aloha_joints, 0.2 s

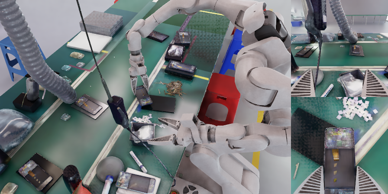R joints 47 -20 -139 -62 39 20 58, 504 -98 45, -20 20 -96, 75 66 -2, 72. L joints 142 -5 -7 -159 -5 -1 -7, 281 256 201, 93 -1 -38, -1 -100 0, 119. Camera 88 835 1020, 27 -65 -71, -92 -38 0
[2.482, -0.084, -0.126, -2.773, -0.090, -0.018, -0.124, 0.99, 0.823, -0.343, -2.424, -1.078, 0.675, 0.351, 1.019, 0.60]

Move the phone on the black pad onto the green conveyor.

[2.482, -0.084, -0.126, -2.773, -0.090, -0.018, -0.124, 0.99, 0.834, -0.335, -2.436, -1.072, 0.688, 0.363, 1.014, 0.51]
